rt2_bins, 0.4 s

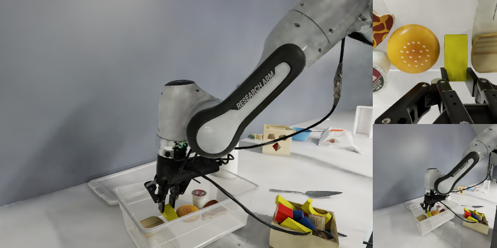R 594 253 42, 19 -2 -98, 14 99 0, 28. Camera 154 592 381, 72 -67 -19, -68 -74 2

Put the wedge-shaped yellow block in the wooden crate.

0 104 123 194 128 130 134 255
